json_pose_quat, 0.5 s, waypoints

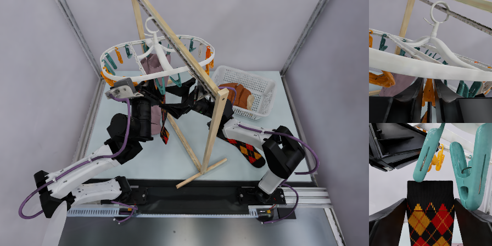R 266 98 395, 12 87 48, 99 -13 -1, 72. L 269 149 476, 95 5 30, -7 -92 38, 15. Camera -185 19 967, 51 2 -86, 1 -100 -2
{"right": {"position": [0.266, 0.098, 0.395], "rotation": [0.570, -0.384, -0.332, -0.646], "gripper": 0.072}, "left": {"position": [0.269, 0.149, 0.476], "rotation": [0.139, 0.577, 0.135, 0.793], "gripper": 0.015}}

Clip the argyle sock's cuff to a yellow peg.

{"right": {"position": [0.261, 0.105, 0.410], "gripper": 0.031}, "left": {"position": [0.269, 0.150, 0.476], "rotation": [0.137, 0.577, 0.135, 0.793], "gripper": 0.000}}
